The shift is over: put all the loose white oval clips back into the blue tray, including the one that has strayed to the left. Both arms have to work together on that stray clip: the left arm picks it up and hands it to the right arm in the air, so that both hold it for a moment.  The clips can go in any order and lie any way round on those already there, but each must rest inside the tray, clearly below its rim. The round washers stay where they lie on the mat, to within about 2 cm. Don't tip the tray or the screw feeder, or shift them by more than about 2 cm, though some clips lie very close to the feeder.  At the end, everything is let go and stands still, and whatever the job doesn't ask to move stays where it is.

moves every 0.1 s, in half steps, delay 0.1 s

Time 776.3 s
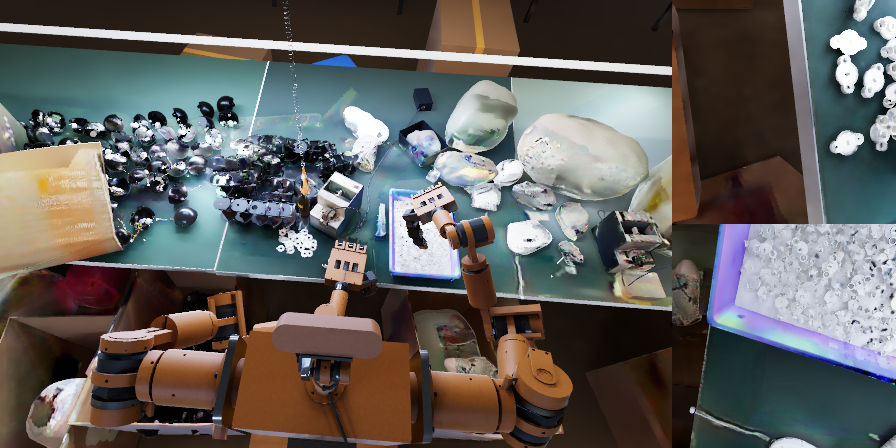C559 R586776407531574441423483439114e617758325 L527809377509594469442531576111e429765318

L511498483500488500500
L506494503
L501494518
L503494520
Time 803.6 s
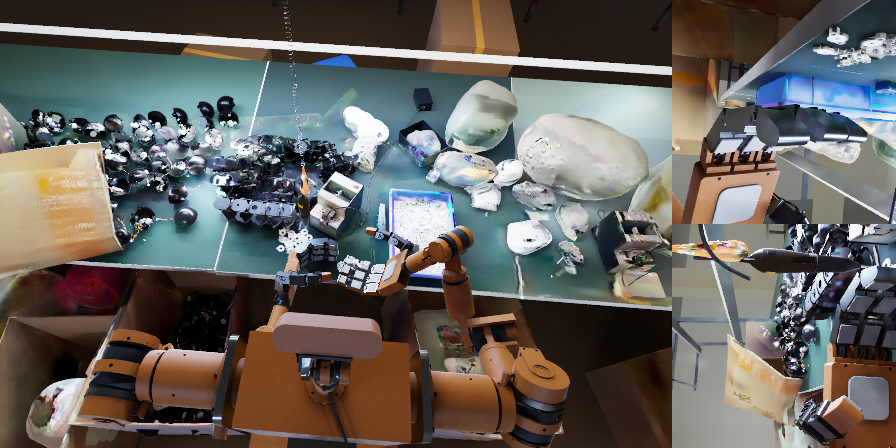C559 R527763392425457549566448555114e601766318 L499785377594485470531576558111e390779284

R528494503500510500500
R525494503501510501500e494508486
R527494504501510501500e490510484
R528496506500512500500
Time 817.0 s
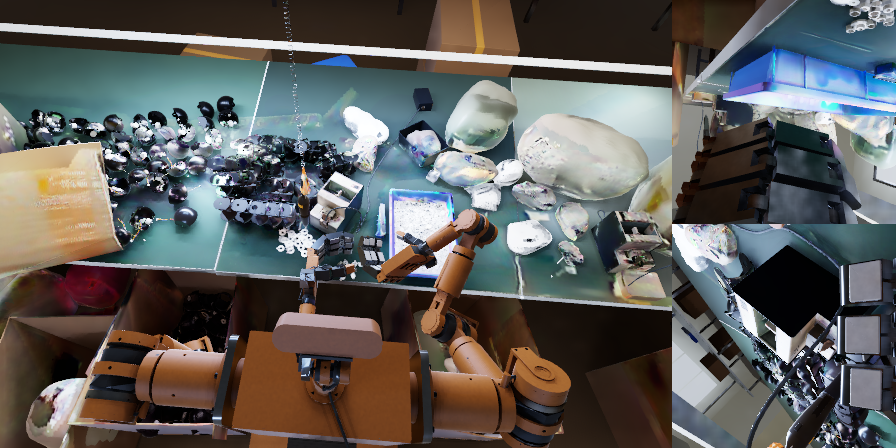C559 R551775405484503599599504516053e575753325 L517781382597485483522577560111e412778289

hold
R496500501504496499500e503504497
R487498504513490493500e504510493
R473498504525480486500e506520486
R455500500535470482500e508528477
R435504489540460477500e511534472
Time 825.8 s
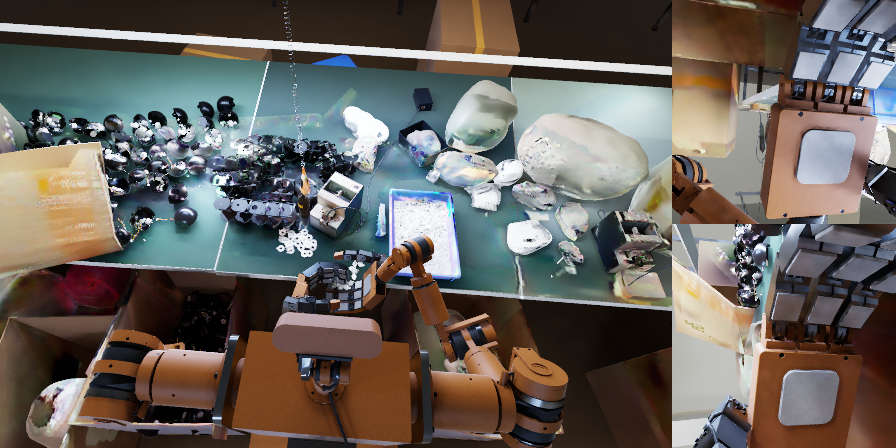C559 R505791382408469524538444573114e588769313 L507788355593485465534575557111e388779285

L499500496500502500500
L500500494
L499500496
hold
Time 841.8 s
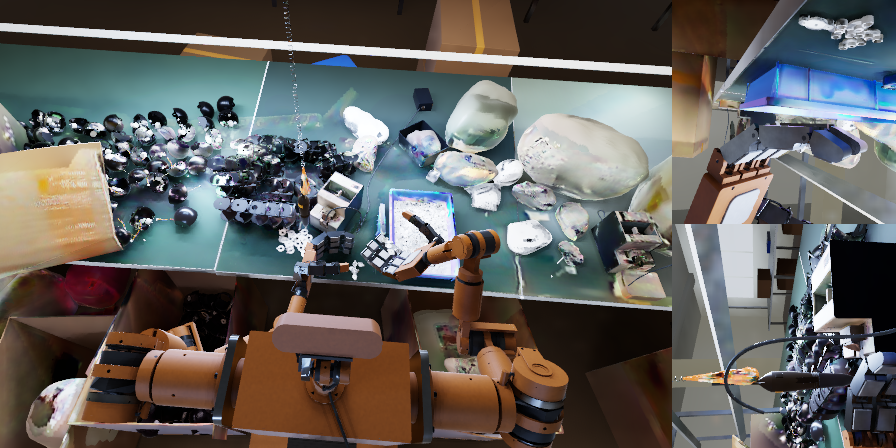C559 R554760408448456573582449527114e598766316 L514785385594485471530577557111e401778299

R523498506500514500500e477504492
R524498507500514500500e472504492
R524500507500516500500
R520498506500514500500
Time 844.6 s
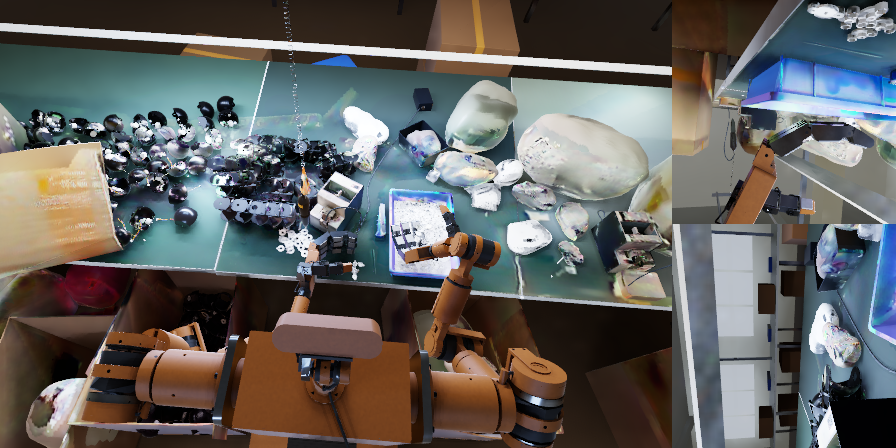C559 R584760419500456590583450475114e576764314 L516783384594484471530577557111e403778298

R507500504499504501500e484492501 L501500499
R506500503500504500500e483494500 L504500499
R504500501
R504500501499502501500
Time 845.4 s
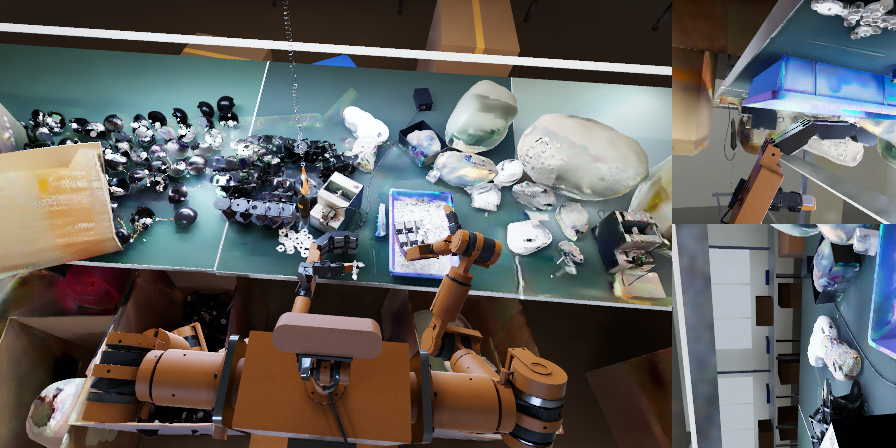C559 R587760421505456590582451471114e574763315 L517783384594484471530577557111e404778298

R503502500 L503500500
R503500500500502500500e487494501 L501498499
R504500501e487494501
R501500501499502501500 L503500500
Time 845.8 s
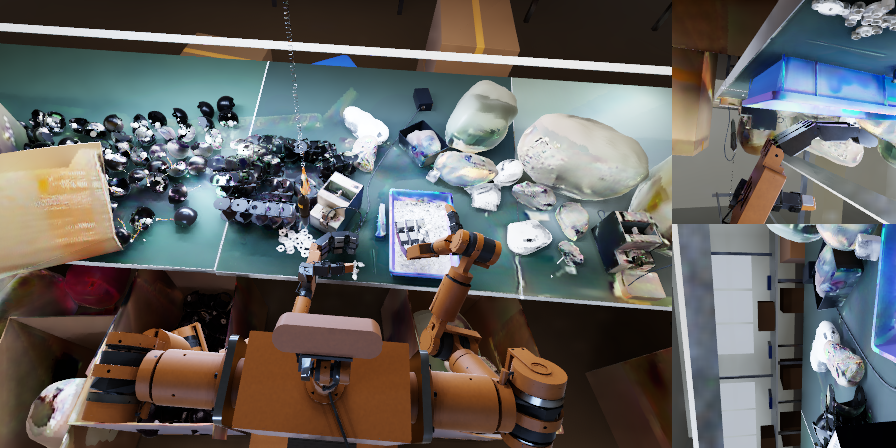C559 R588760421507456590582451470114e573762315 L517783384594485471530577557111e404778298

R501500501
R503500503 L501498499
R504500501500502500500 L501500499
R503500500
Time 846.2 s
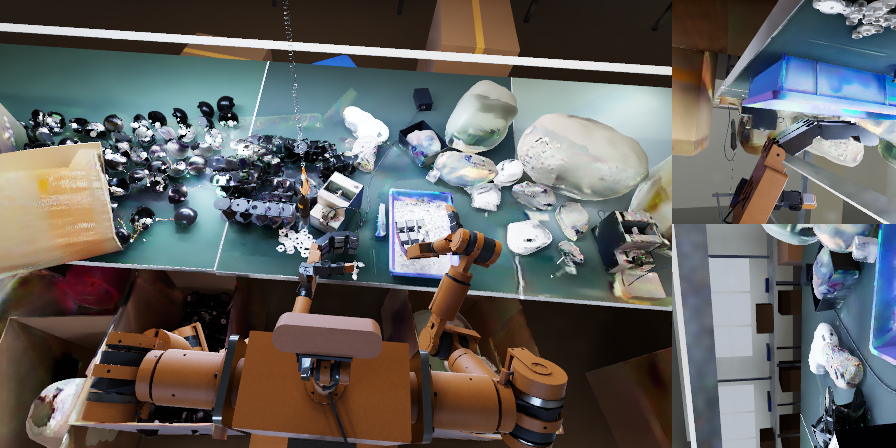C559 R588761421508457590582451469114e573762315 L518783384594485471530577557111e404778298

hold
hold
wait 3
R507510504497502506500 L504498499
R516518507493502513500 L508498497
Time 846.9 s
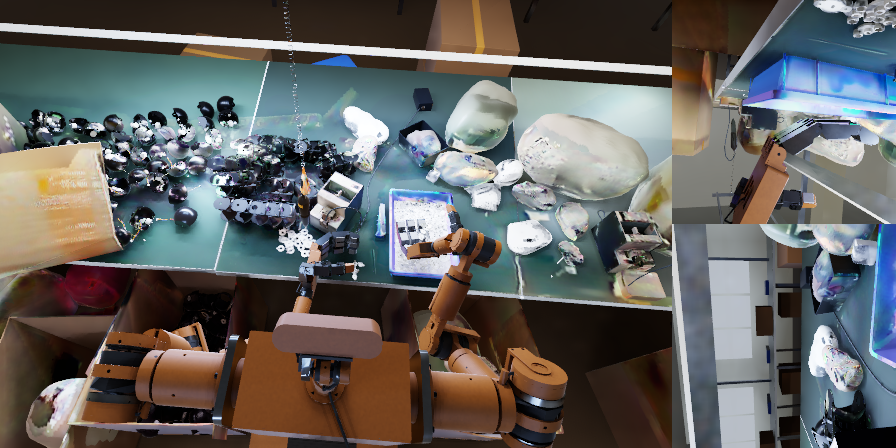C559 R589762422510458590582452469114e573761316 L518783384594485471530577557111e405778298

R518520507493502516500 L510498496
R517518508494502514500 L510498496
R513514507496500510500 L508498497
R513516507496500513500 L508498497
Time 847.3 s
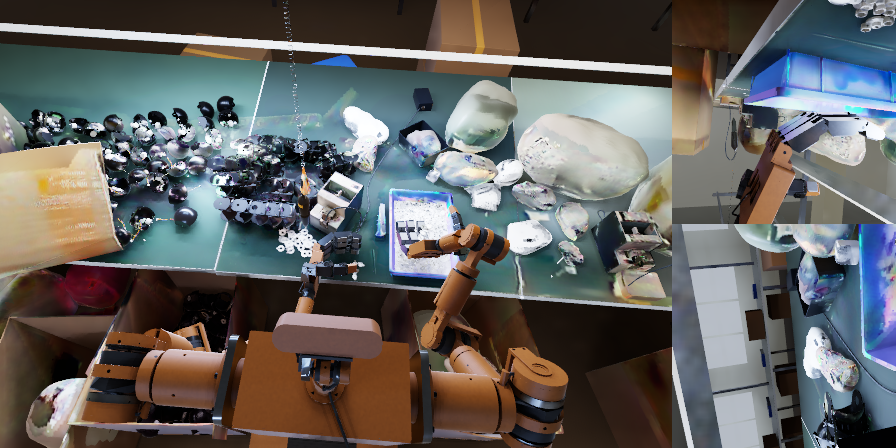C559 R593765423514463592586459470114e575760319 L520782383594484471530576557111e407778298

R516520507493500516500 L510496496
R517522506493498516500 L510496496
R517520506493498516500 L510498496
R510514504494500511500e501488513 L507498499
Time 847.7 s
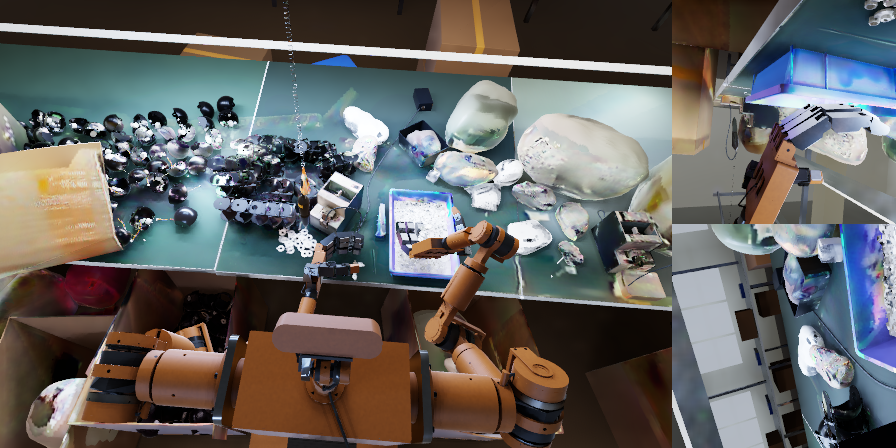C559 R595769424517469593590467472114e578758321 L522781382594485471530576557111e408778298

R510512504497500514500e501490510 L508498497
R516520504496502521500 L513498496
R518522504496500524500 L514496494
R511512503499500516500 L510496496
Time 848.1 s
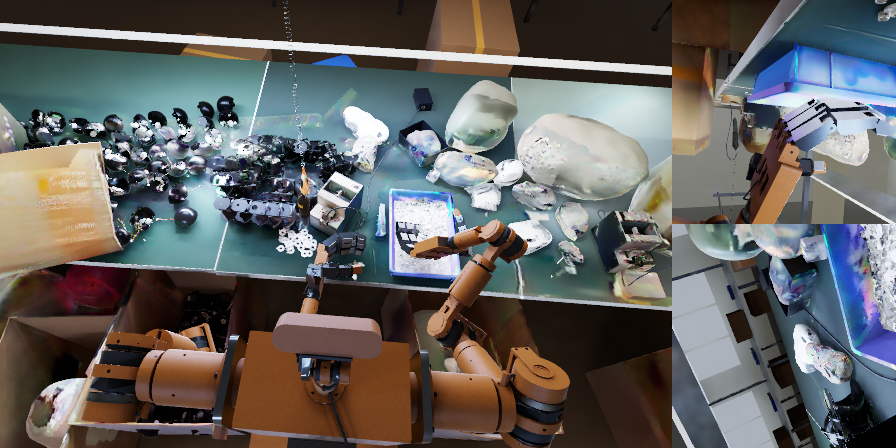C559 R599774426521475595594480473114e580756324 L525781381594485471530576557111e410778298

R511510500499500516500 L510498496
R517518500497500523500 L513498496
R516518501499500524500 L514496494
R516516501499502521500 L508496497
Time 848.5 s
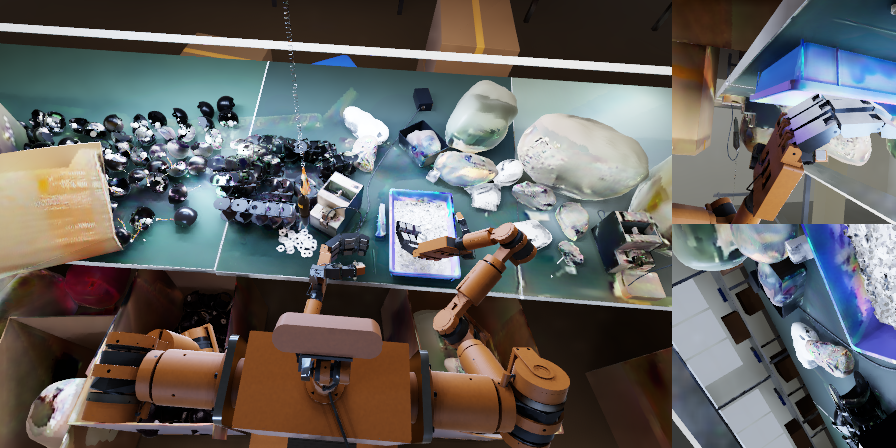C559 R601777426524480595596494474114e585755326 L527780380594485471530576557111e412777297

R513516501497500520500
R513516501497500520500
R513514501499500518500
R510510501499500516500
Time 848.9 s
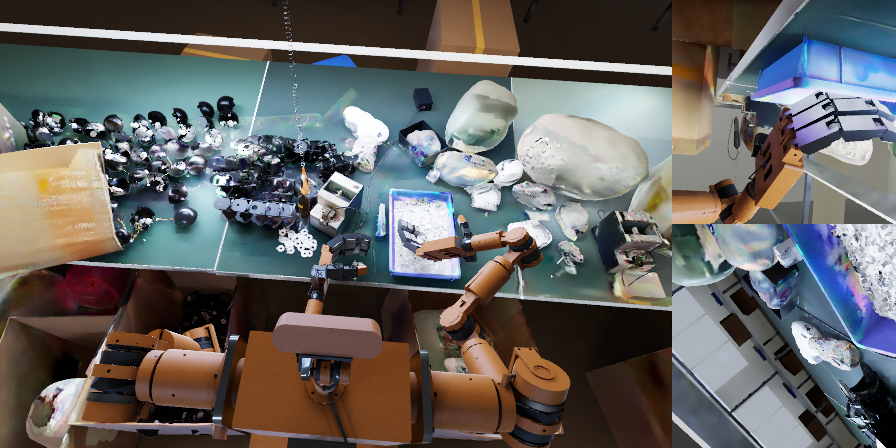C559 R604780426527485595596506474114e589755327 L527780380594485470530576557111e413777297

R510510501499500513500e508492508
R510510501499500513500
R508510500499502513500 Le494498511
R507508499499500510500 Le496498513
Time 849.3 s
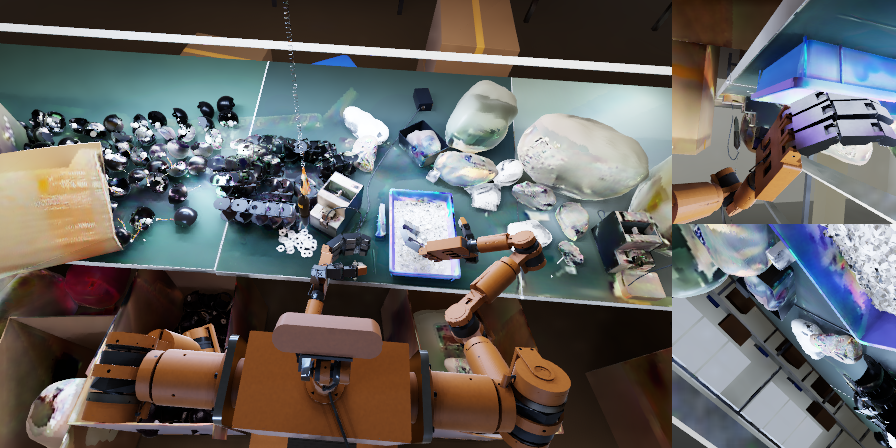C559 R605783426528488595595515473114e592753329 L527780380594484471530577557111e413777297

R506506500500500508500
R506506500499500507500
R504506501499500507500
R504504501499500507500
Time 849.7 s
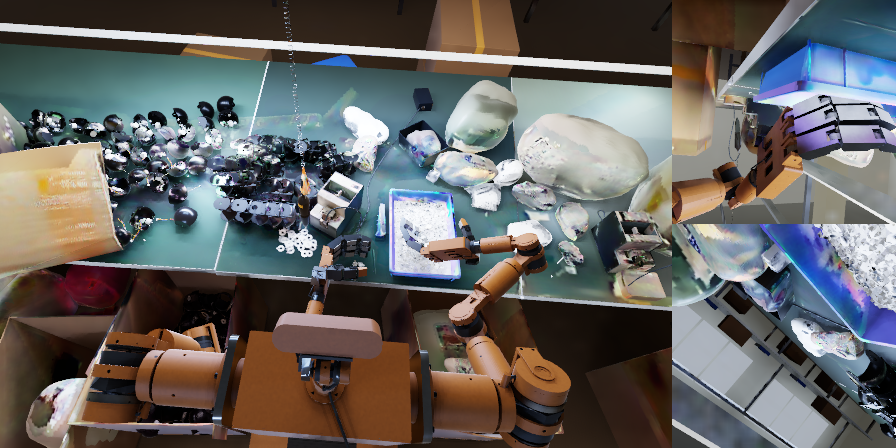C559 R606784426529491595594521473114e594753329 L528781379594485470530577556111e413777298

R504504501500500506500
R506504500500500506500
R504504499
R503504500500500506500
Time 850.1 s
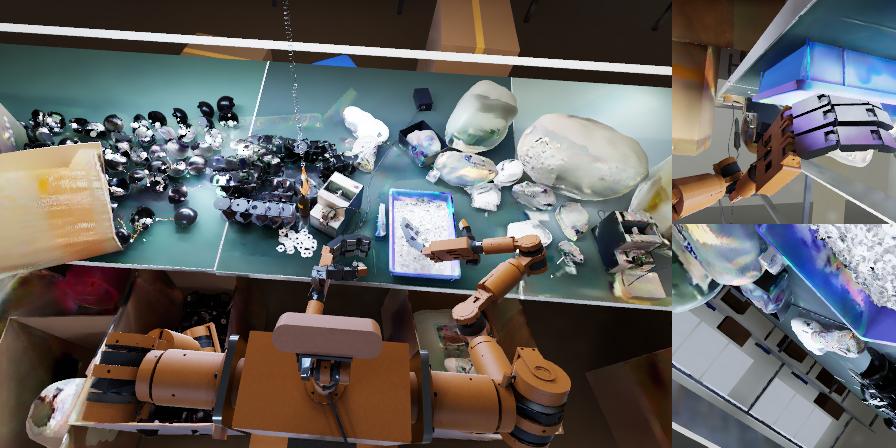C559 R607785426529493595593525473114e597752330 L528781380594485471530577557111e413777298

R504504501
R504504501499500504500
R503504500499500504500
R503502500500500506500
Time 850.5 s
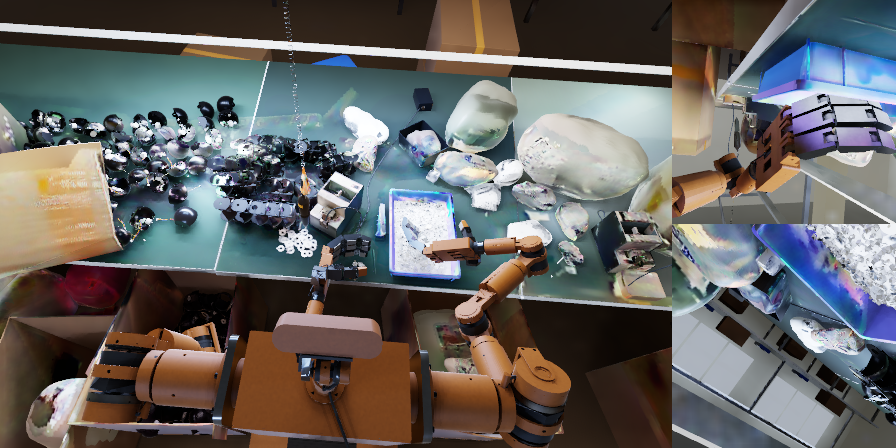C559 R608786426529494596592528474114e598752330 L528781380594485471530577557111e413777298

R503504500
R504504499499502504500 Le497498511
R503504500500502506500 Le496498513
R504504501500500506500
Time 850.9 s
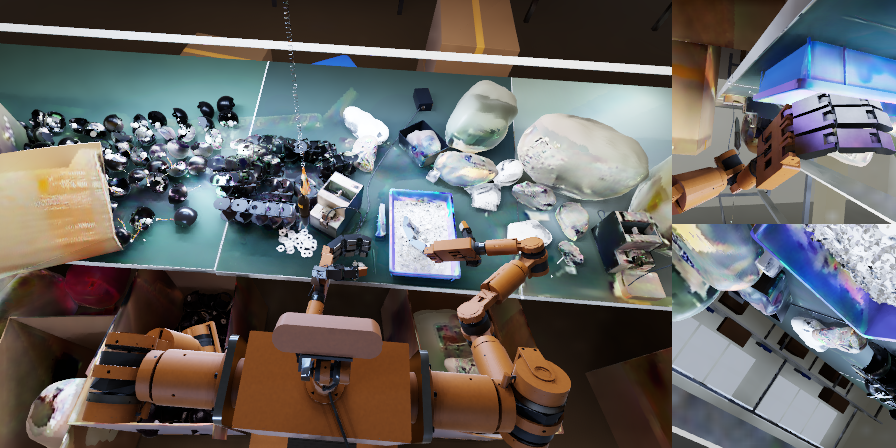C559 R608787426530496595591531473114e600752330 L528780379594485470530577557111e413777299

R504502501
hold
hold
R500502500500500500479
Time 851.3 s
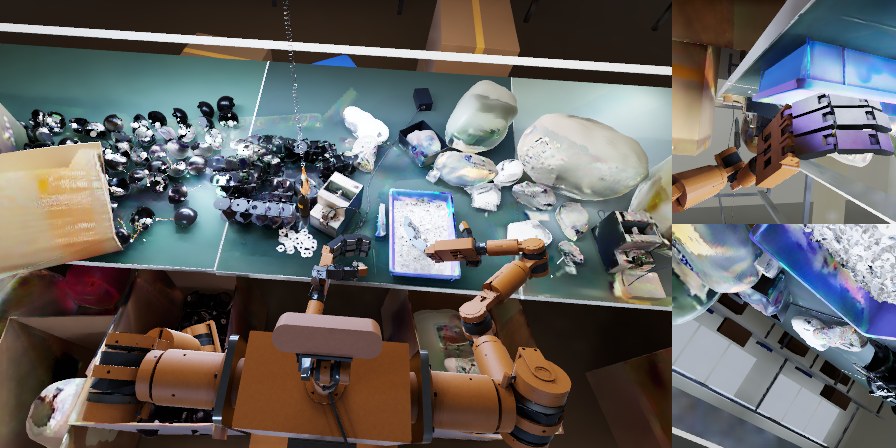C559 R609787426530496595590533473114e601752330 L528780380594485470530577557111e413777299

R500500500500500500479
hold
hold
hold
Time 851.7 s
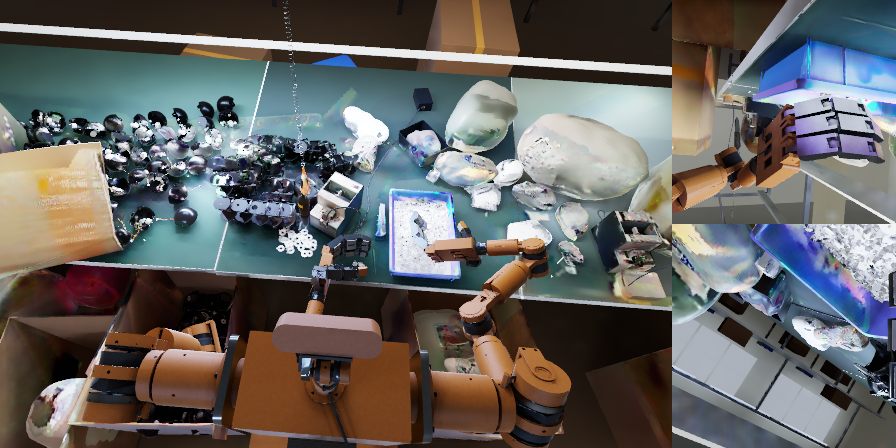C559 R609787427530496595590533473093e601752330 L528780380594485470530577557111e413777300

hold
hold
R500500500500500500480
R500500500500500500480
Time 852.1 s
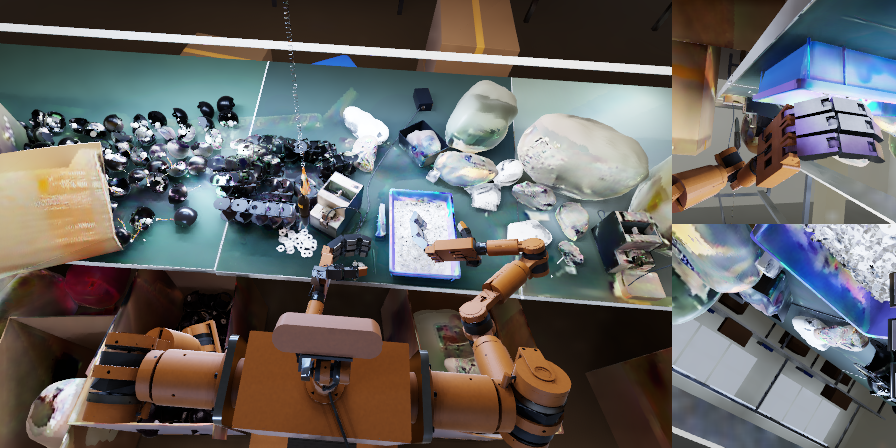C559 R609787426530497595590533473070e601752330 L528780380594485470530577557111e413777300

hold
hold
hold
hold
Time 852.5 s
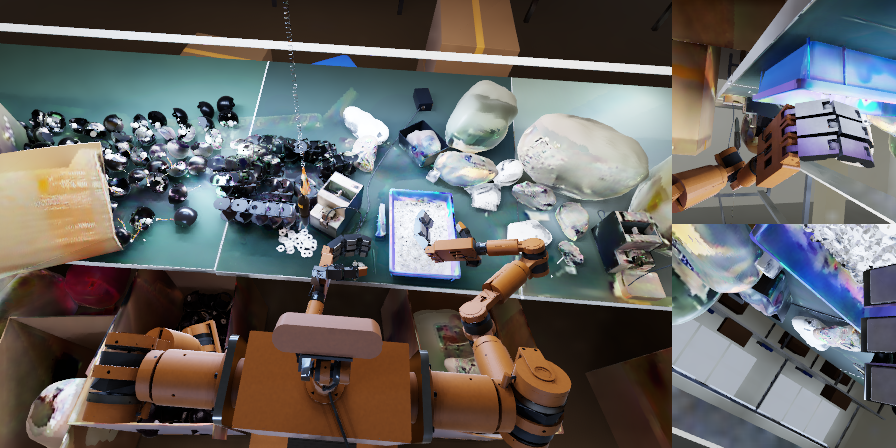C559 R609787427530496595590533473073e601752330 L528780380594485470530577557111e413777300

hold
R500500500500500500480
R500500500500500500480
hold
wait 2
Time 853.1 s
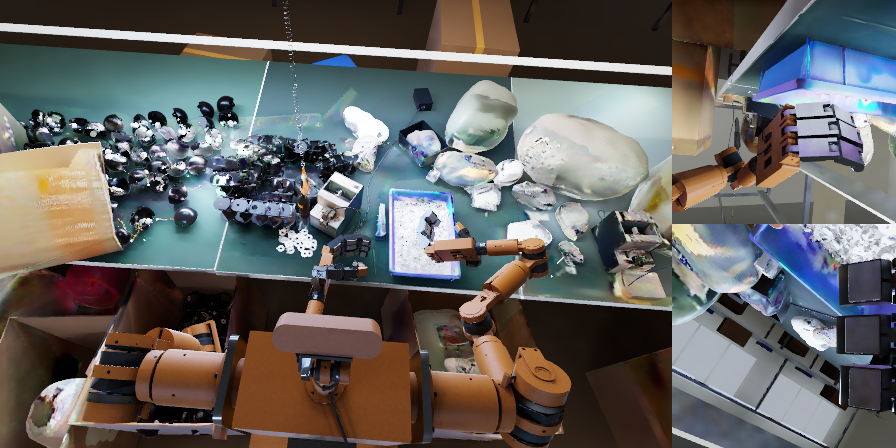C559 R609787426530497595590533473052e601752330 L528780380594485470530577557111e413777300

hold
hold
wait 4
R500500500500500500540
R500500500500500500540
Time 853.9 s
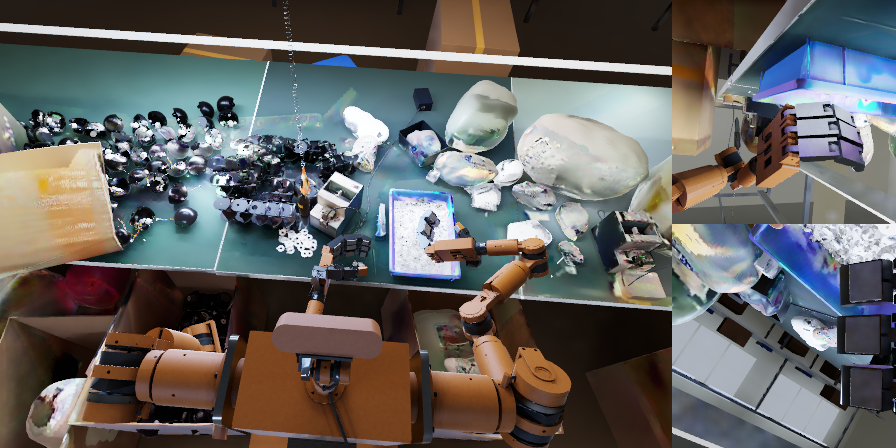C559 R609787427530496595590533473067e601752330 L528780380594485470530577557111e413777300

R500500500500500500532
R500500500500500500521
R500500500500500500506
hold
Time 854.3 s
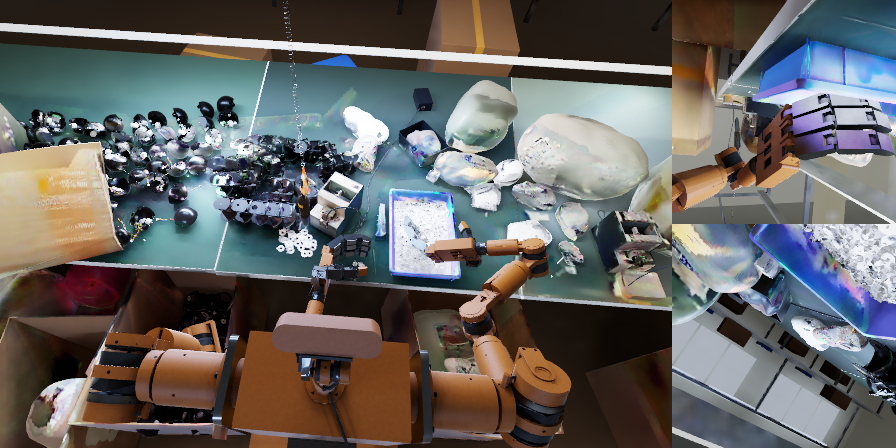C559 R609787426530496595590533473114e601752330 L528780380594485470530577557111e413777300

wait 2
R494490500503498492500
R490478499504498484500
R489474500504498482500
R489482500504498487500
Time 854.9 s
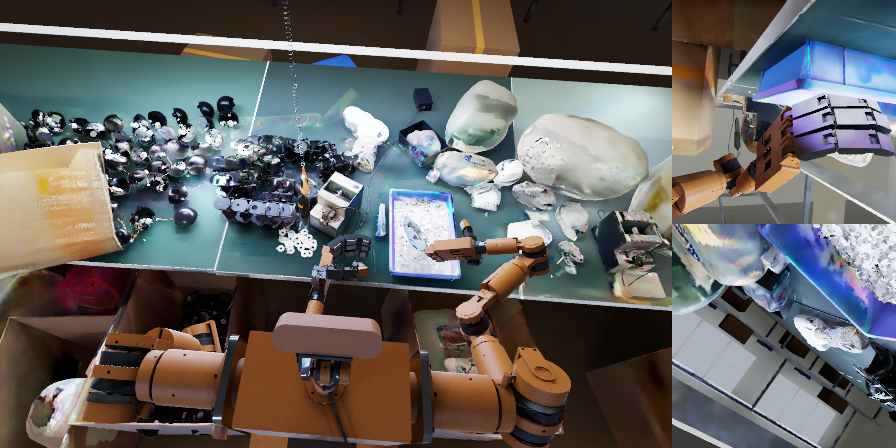C559 R608783427528491595593526475114e598752330 L528780380594485470530577557111e413777300

R490484499504498487500
R489478500504496482500
R487474499504496482500
R490482499504498487500
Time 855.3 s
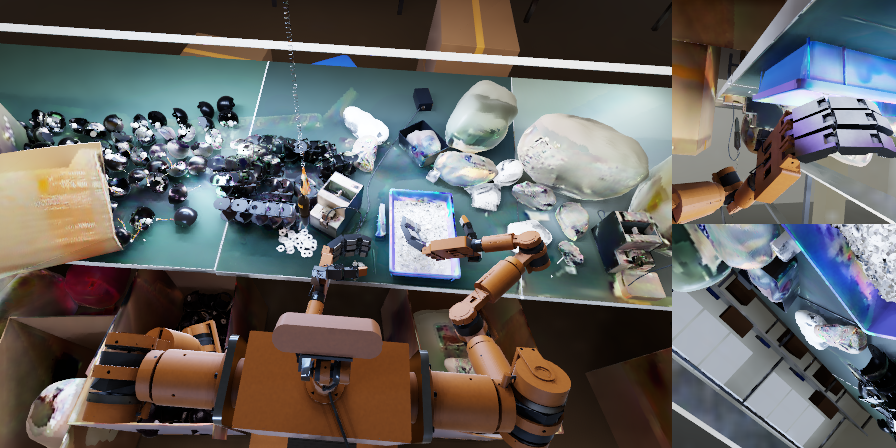C559 R606779427526486596596517477114e594753329 L528780380594485470530577557111e413777300

R490482499503498486500
R489478500503498483500
R486474500504496482500
R490482499504498487500
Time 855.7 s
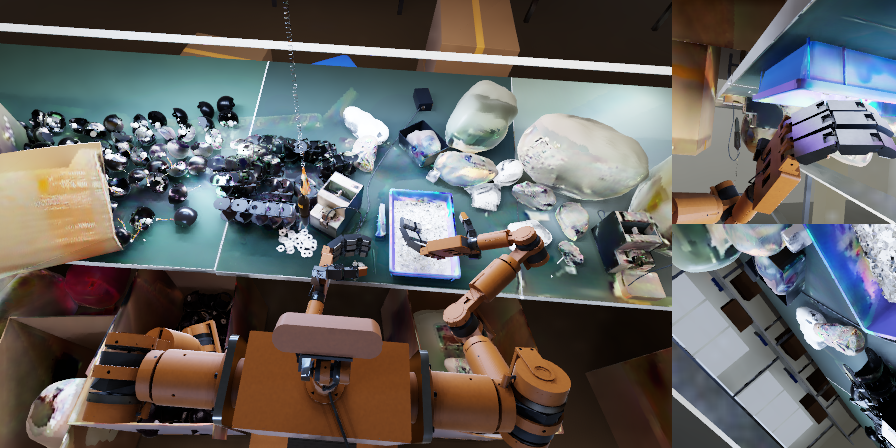C559 R604775426522480596598506479114e590753329 L528780380594485470530577557111e413777300

R492482500504498487500
R490478499504498482500
R489476500506498480500
R490482501504498487500
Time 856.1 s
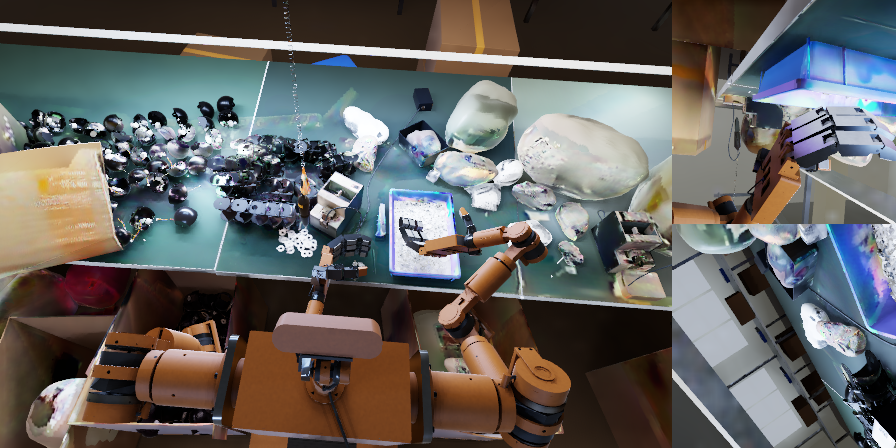C559 R601769426517474595598493481114e587753328 L528780380594485470530577557111e413777300

R490482499504496487500
R490476499503496483500
R487476499504498482500
R490484499504498487500e501508493
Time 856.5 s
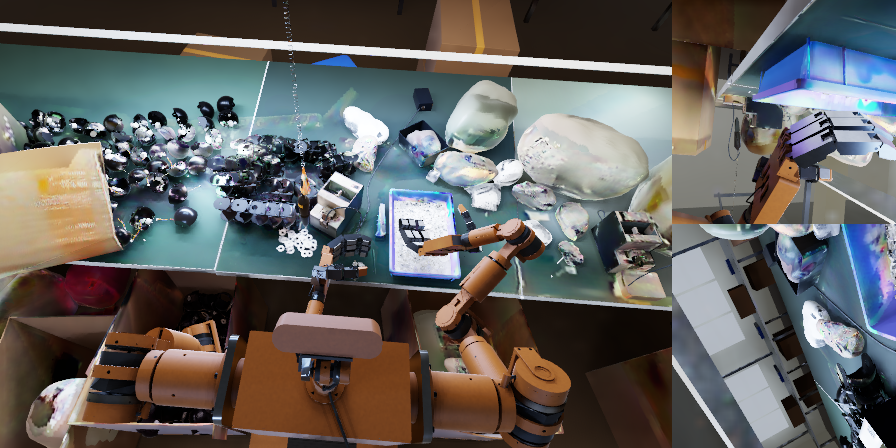C559 R600766426512470595597484482114e585754328 L528780380594485470530577557111e413777300

R497492500e508506497
hold
hold
hold
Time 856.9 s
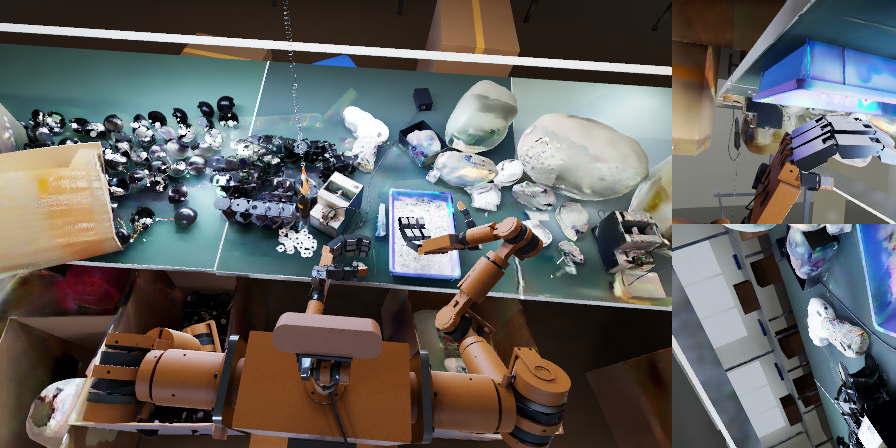C559 R599763426510468594597481483114e585755326 L528780380594485470530577557111e413777300

hold
R486498492503494497500e497506494
R449494472508480492500e489520477
R399490442514460486500e483536458
R356486410520440483500e479548442
R329484377523430483500e476550428
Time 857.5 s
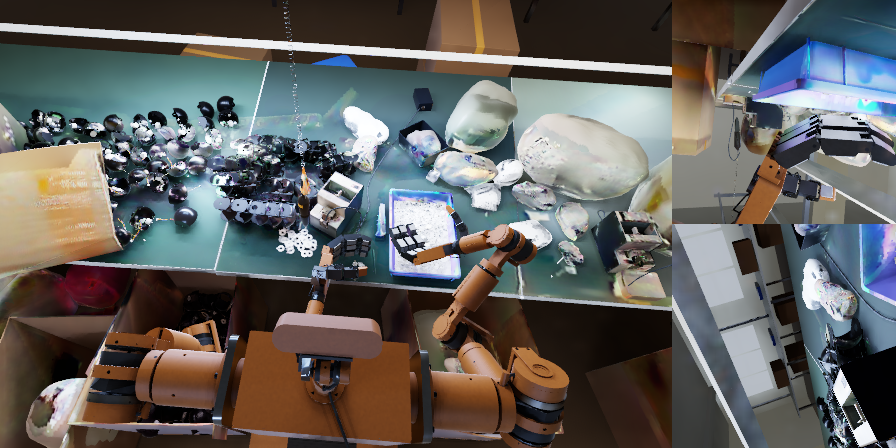C559 R579761415480458589595471508114e582761318 L528780380594485470530577557111e413777300

R320486352524426484500e474548421
R334490343521430487500e476540425
R371494360516442490500e483530438
R422496408511464494500e490518462
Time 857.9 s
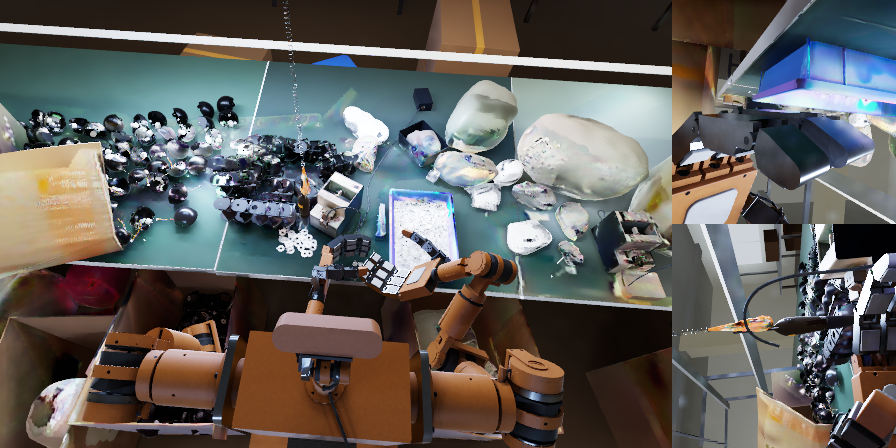C559 R548759387439451563579459545114e578769306 L528780380594485470530577557111e413777300

R472498466504488499500e496508484
R494500494
hold
hold
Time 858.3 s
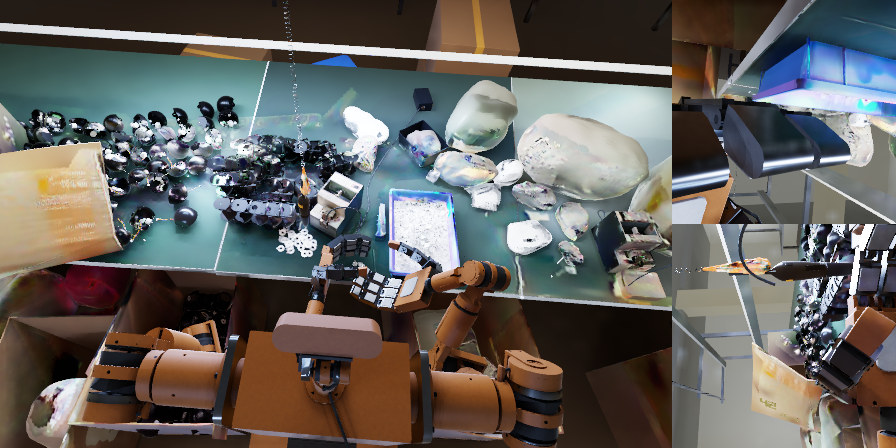C559 R541758378432450554574456552114e577771302 L528780380594485470530577557111e413777300

hold
R493504501501496499500e506500503
R470516501504486493500e516504504
R445534499504476487500e528506508
R429554494504470482500e541508513
R428576487501468479500e550508513
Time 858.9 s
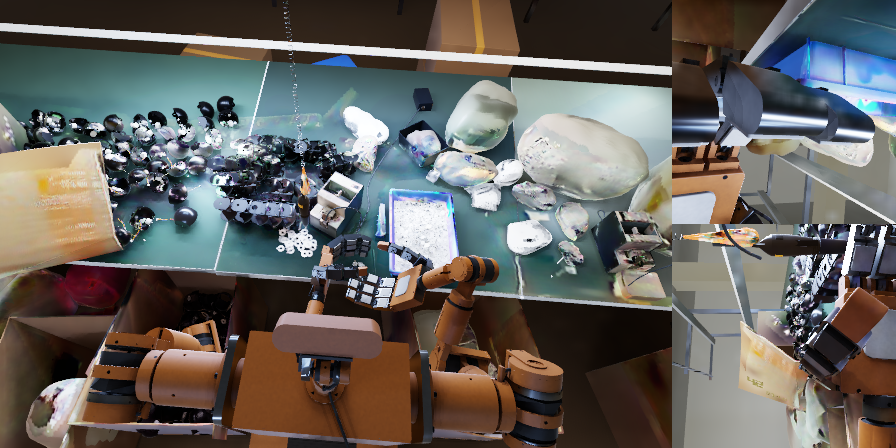C559 R532764378423454544563450559114e581772303 L528780380594485470530577557111e413777300

R439592482497470480500e551506511
R455598477494474480500e548504508
R475586480496482484500e541502507
R489554489497490492500e525502503
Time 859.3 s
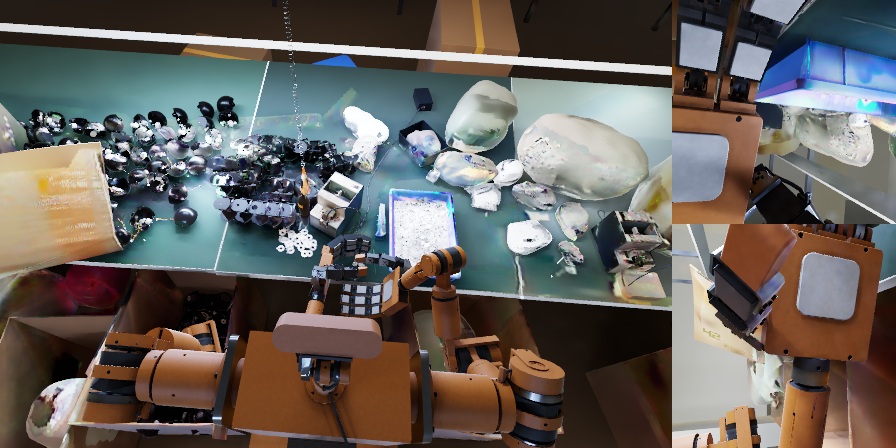C559 R521783374410467527542444571114e590773305 L528780380594485470530577557111e413777300

R499520496e508500503
hold
hold
hold
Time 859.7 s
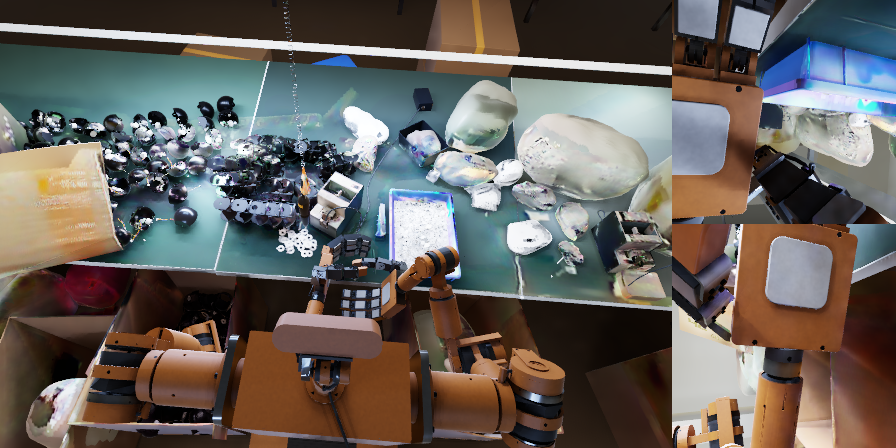C559 R520788373408470525539444573114e593773305 L528780380594485470530577557111e413777300

hold
R500502506 L501508499
R501506513 L504514499
R500506514 L506514500
R500504514 L506510500
R501502513 L504508499
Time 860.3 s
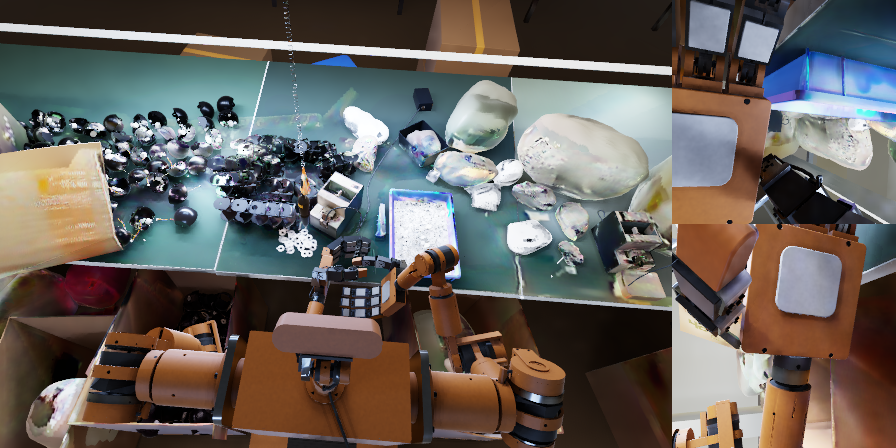C559 R520788376408469525539444573114e594773306 L528784380594485471530577556111e413777300

R501502510 L504510499
R500504508 L504508499
R500504508 L504506499
R500502508 L504506499
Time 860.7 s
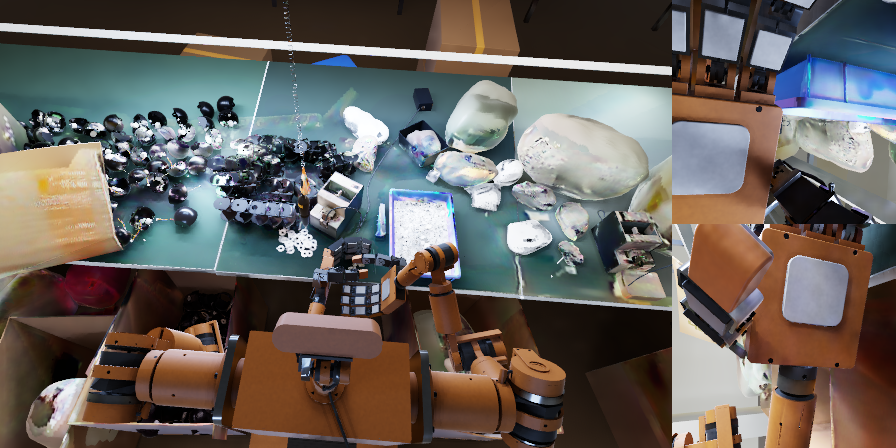C559 R520789378408469525539444573114e594772307 L529786379594485471530577556111e414776300

R501500504 L503504500
R500500503 L500502500
R500502506 L500502500
R500502506 L500504500
